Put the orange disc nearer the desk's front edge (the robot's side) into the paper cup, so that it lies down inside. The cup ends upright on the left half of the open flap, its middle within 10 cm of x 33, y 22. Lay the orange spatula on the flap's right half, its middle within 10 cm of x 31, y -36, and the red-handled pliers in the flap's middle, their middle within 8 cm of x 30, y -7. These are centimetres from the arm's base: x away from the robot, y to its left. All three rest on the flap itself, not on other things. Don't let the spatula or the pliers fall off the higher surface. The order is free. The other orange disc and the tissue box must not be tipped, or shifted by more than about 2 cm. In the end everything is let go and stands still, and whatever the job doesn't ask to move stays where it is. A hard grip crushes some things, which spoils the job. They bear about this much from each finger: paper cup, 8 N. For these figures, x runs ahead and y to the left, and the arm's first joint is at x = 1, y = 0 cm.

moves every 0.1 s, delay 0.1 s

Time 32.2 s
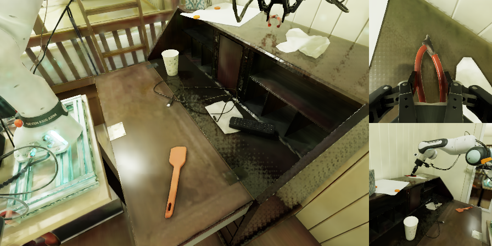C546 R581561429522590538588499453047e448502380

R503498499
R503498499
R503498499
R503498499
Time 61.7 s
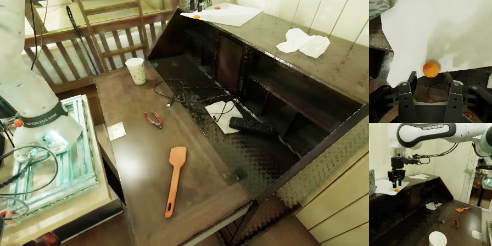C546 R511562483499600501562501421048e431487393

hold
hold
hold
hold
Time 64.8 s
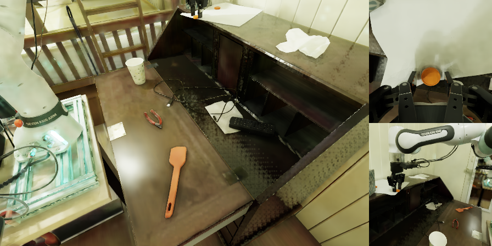C546 R512568483500600500561500421048e432488394

hold
hold
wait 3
R500501501501501500460
R500501502501501500460
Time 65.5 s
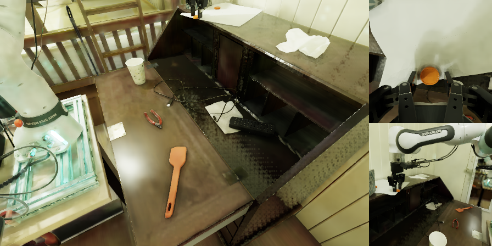C546 R512569483500600500561500421046e431488394

R500501501500500500460
R499500501500500500465
R499500501500500500470
R499500501500500500470
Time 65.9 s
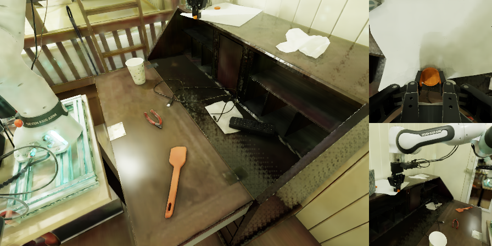C546 R512569483500600500561500420030e431488394

R499500501500500500470
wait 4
R499493501
R499486501
R500477501
R500470501
R499475500
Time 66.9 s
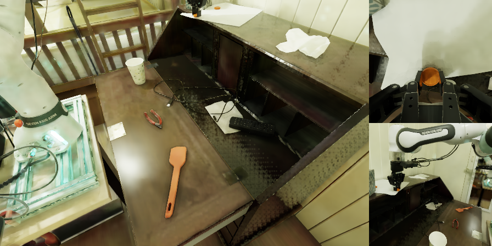C546 R512566483501600500561500420030e431487394

R498483499
R498492499
R498497499499500503490
R498498499499500503490
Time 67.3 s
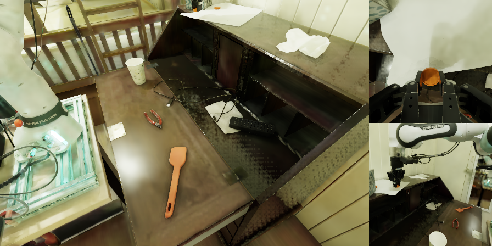C546 R512561483502600501560499420030e430486394

R498497500
R500498501
R501499502
R502501503
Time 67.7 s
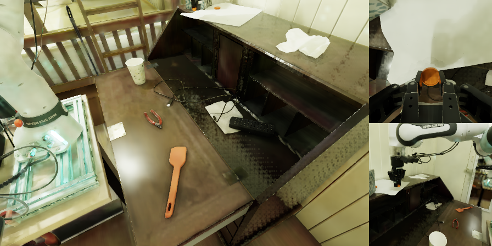C546 R511560483500600500560499420030e430487394

R502502502
R501502501
hold
hold
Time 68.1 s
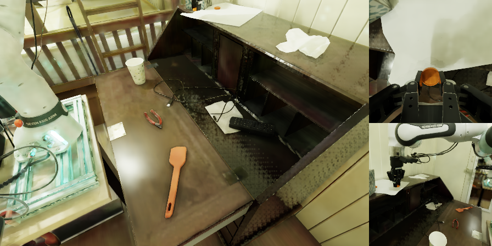C546 R511561483500600500560500420030e431488395

hold
hold
hold
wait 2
R486499494
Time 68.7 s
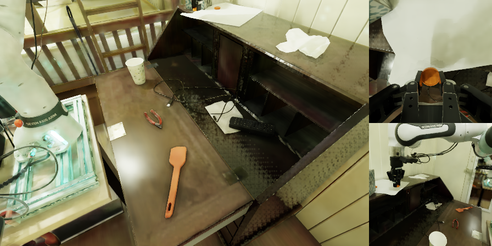C546 R512561483500600500560500420030e431487395

R471498490
R471498489
R464499485500499498490
R459501481
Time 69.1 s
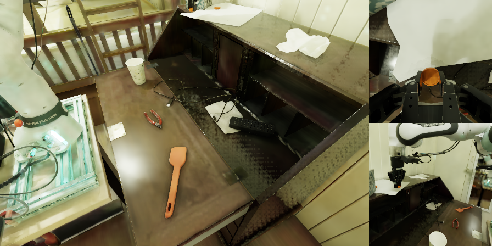C546 R506561483498600500561501421030e428484393

R453504478500499498490
R460504479
R458506478
R455509478501499498490
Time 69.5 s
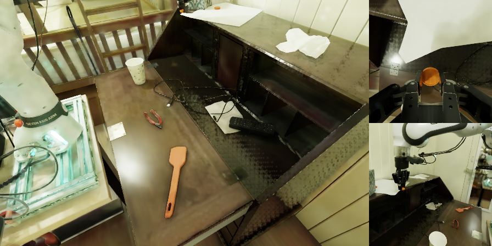C546 R496561480498600499563501422030e420476389

R451512478501498498490
R459511480501498498490
R459513480501498497490
R458515480501497497490
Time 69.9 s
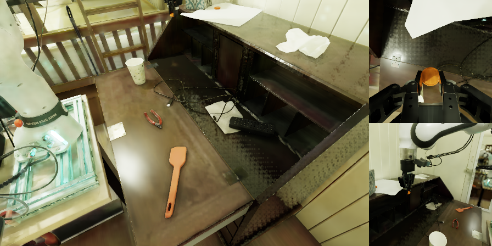C546 R484563476497600499564501423030e412470385

R454519479501496497490
R462516482500497497490
R462518481500497497490
R461521482501497497490
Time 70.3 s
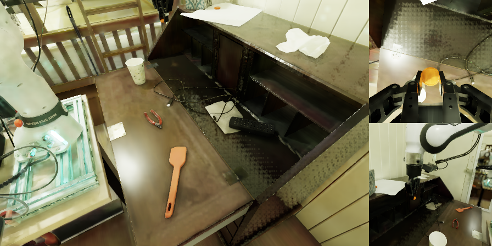C546 R472568472498600499566501425030e404466381

R458525482501496497490
R465521484501497497490
R465522483501497497490
R464523484501497497490
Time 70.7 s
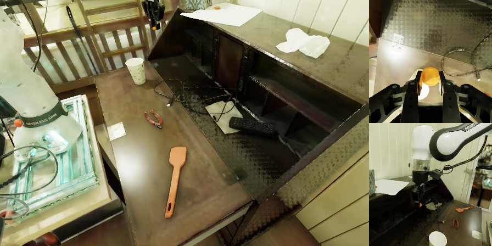C546 R462574468497600499568501427030e398463379

R460527483501496497490
R466523486501497497490
R466524486500497497490
R466526485501497497490
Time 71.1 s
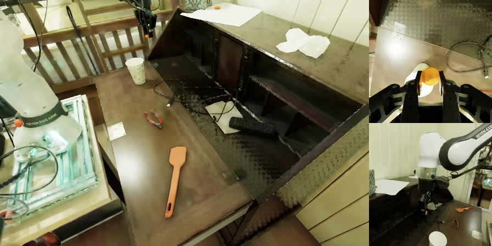C546 R454580465497600500570502429030e394462377

R463530485501496497490
R469525486501497497490
R470525486501497497490
R473524488501498497490
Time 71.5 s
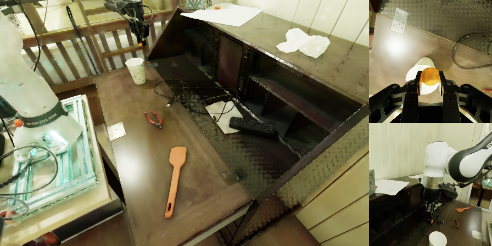C546 R445588462497600499572502431030e391461377

R475523489501498497490
R477521490501499497490
R481516492501500497490
R484514493501501497490
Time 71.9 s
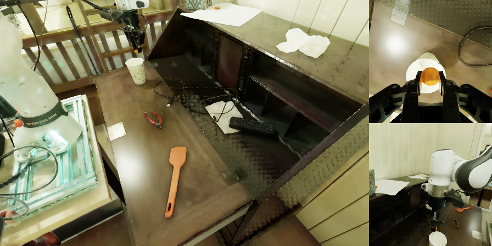C546 R438595460497600500574502433030e390461377

R486512494501501497490
R488511495500502497490
R488511495500502497490
R489511496500502497490
